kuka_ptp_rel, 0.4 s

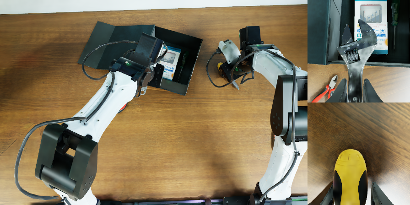R joints 0 124 84 -34 -9 -27, 464 -222 16, 28 17 -95, 48 -88 -1, 37. L joints -27 104 80 -37 -5 -8, 409 59 144, 47 -15 -87, -31 -95 0, 16. Camera 6 54 924, 36 -1 -93, -4 -100 0

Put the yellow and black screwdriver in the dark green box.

R: PTP_REL {A1 0.05, A2 0.00, A3 -0.05, A4 0.01, A5 0.11, A6 0.02}
R: GRIP(0.0)
L: PTP_REL {A1 -1.96, A2 9.47, A3 13.63, A4 -4.44, A5 -0.17, A6 -0.59}
L: GRIP(0.0)
